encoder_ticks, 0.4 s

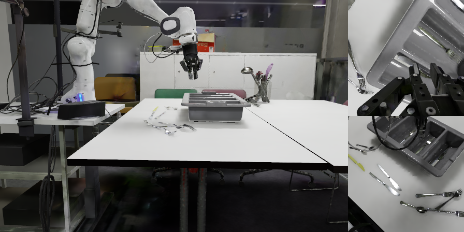R joints 8 15 -19 -116 7 138 43, 621 -106 216, 13 -4 -99, 82 56 9, 23. Camera 607 -1456 266, -6 98 -18, 100 6 0
2144,2218,1835,732,2123,3619,2534,23

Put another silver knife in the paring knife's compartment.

2184,1993,1830,292,2021,3755,2956,23
